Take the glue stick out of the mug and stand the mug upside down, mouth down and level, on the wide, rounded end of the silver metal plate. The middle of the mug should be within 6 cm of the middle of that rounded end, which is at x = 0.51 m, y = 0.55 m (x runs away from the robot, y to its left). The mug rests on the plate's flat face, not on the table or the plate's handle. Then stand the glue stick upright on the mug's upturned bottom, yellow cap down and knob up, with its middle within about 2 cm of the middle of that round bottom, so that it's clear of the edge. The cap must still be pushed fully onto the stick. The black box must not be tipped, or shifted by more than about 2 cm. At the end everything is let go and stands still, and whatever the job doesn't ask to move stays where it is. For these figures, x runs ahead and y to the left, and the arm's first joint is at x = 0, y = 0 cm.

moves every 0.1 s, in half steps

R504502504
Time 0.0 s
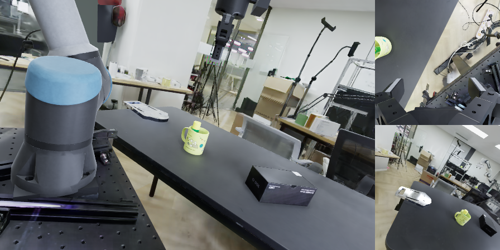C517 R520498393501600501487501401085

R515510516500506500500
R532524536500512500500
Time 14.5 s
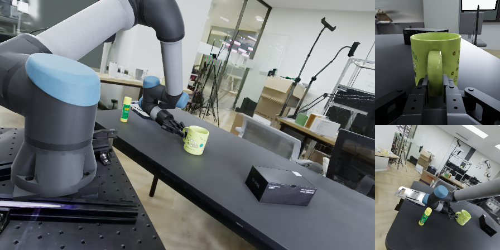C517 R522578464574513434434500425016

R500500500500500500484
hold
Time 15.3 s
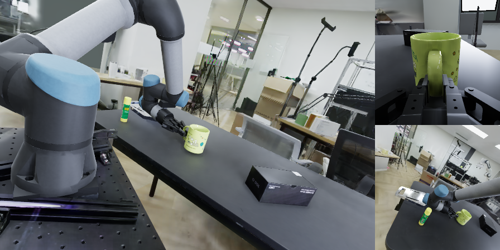C517 R522576464574513434434500425016

R499448504510500513490
R496440513518500527490
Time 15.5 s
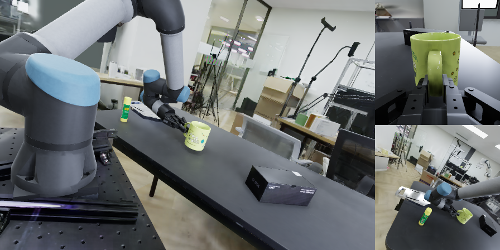C517 R521571465573520435434499425016

R493440518523500533490
R488440531526498539490
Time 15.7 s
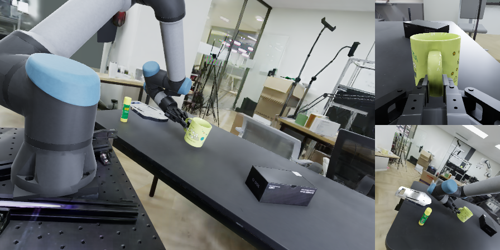C517 R521567466571529436434497425016

R485440539526498539490
R485454539526498539490
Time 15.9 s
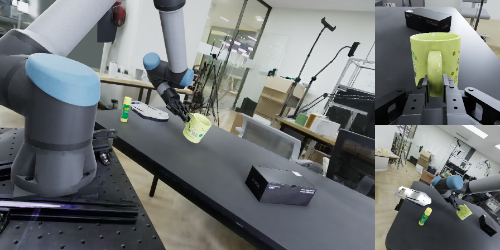C517 R519561471566546441435495424016

R488470531526500539490
R488480528526500539490
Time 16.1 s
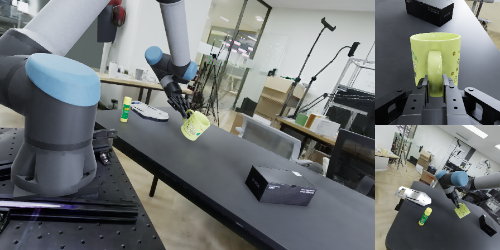C517 R518559473562555444436494424016

R488478528526500539490
R487476532526498539490
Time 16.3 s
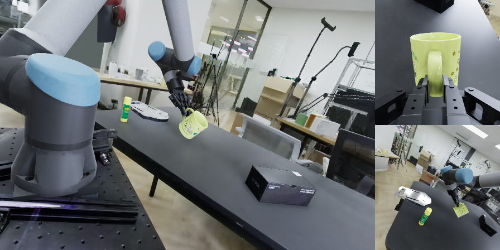C517 R517557476552569450437492423016

R490476532528500537490
R488476534528500537490
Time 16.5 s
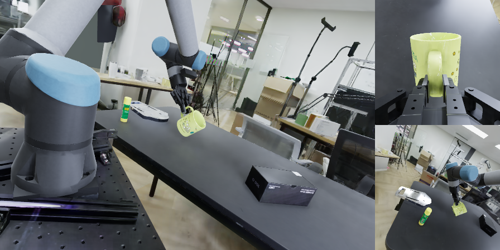C517 R515556479543579456438491422016

R488474534528500537490
R488472534526498539490
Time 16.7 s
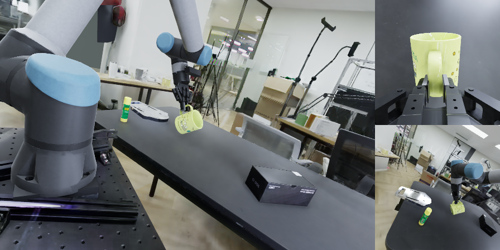C517 R514554482533587463439490421016

R488472534528498540490
R490474532529500539490
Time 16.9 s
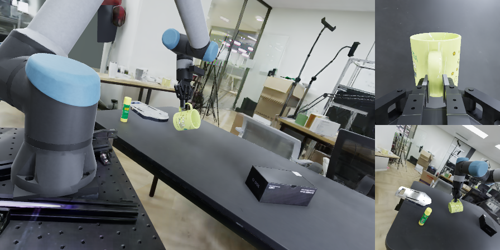C517 R513552484522593470441488420016

R490476532528500537490
R491476531528500537490
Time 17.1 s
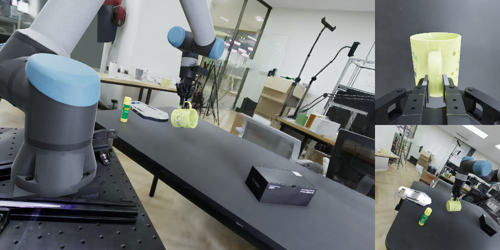C517 R512550487510597478442488419016

R490476530528498537490
R490476527528500537490
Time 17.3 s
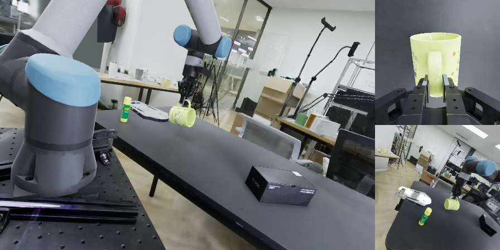C517 R511549490498599487444488418016

R490476527528500537490
R491478525526500539490
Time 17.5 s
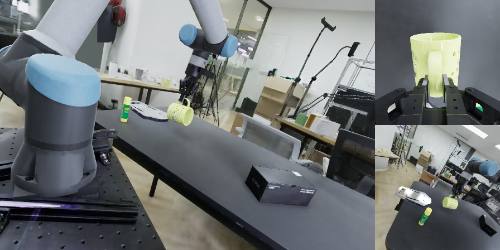C517 R510548491489599493445488418016

R492478524528498537490
R494478523528498537490
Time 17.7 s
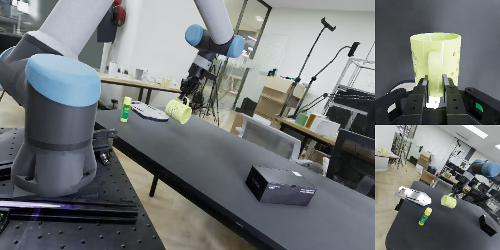C517 R509546494475597503447489416016

R493480521528500537490
R491482520528500540490
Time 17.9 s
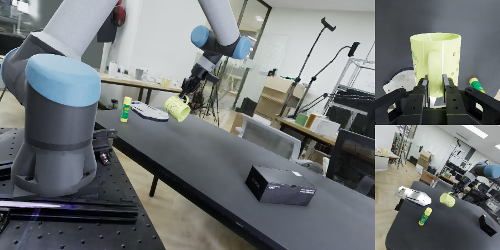C517 R508544496463592511448490415016

R491486520526500539490
R494488517526498539490
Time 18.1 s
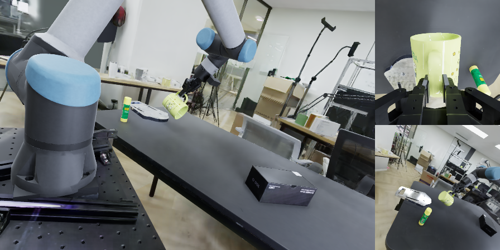C517 R507542497452586518450490414016

R494488517526498539490
R495490515528498540490
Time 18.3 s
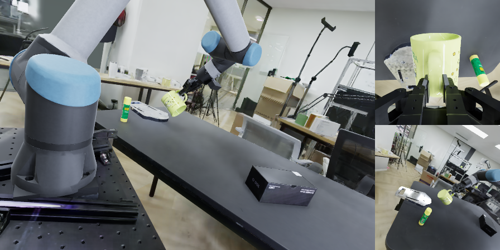C517 R507541498445580523451491413016

R495490515526500539490
R496492513526500539490
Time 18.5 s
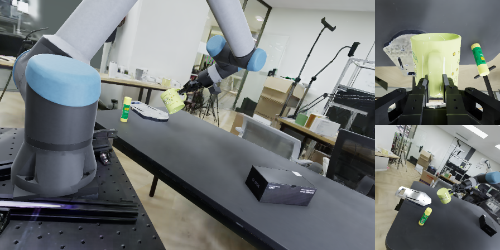C517 R506540500433568531452493412016

R497492511526500539490
R498494510523500536490
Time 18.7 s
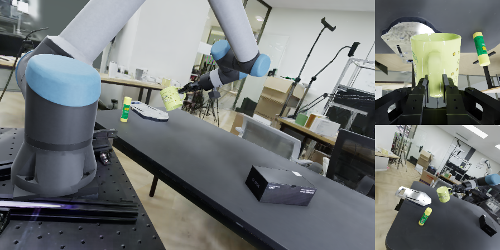C517 R505539501426557535453494412016

R498494510522500532490
R498496507512500519490
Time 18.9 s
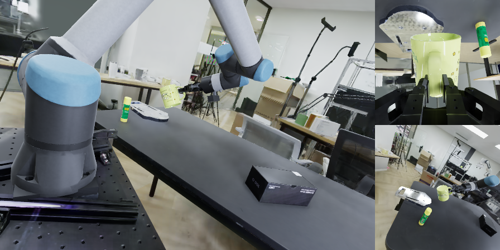C517 R505539501422549538454495411016

R501500504506500509490
hold
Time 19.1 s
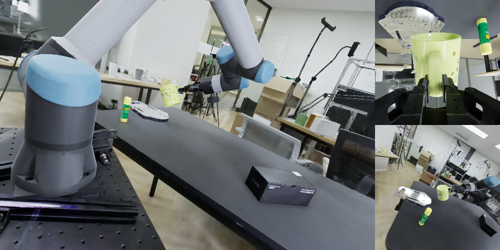C517 R505538501420546539454496411016

hold
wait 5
R494506511504498504490
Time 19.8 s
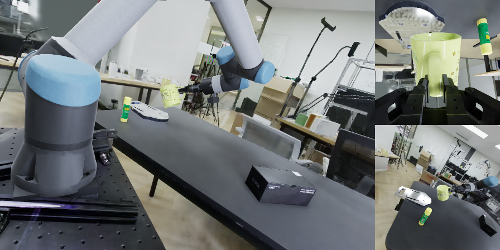C517 R505539502420545539454495411016

R479526542512496516490
R460556580521494530490
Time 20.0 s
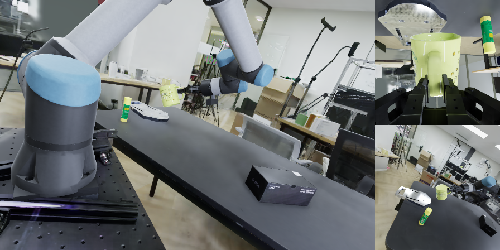C517 R503541506417539540455497411016

R446584608525494537490
R440600613525498537490
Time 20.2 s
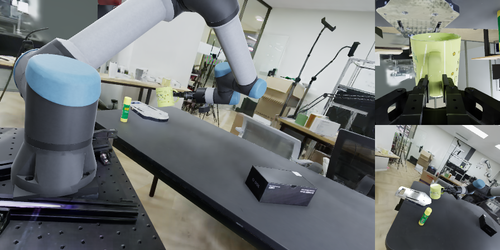C517 R499549516413526541457498410016

R446598599521504530490
R459574567514506520490
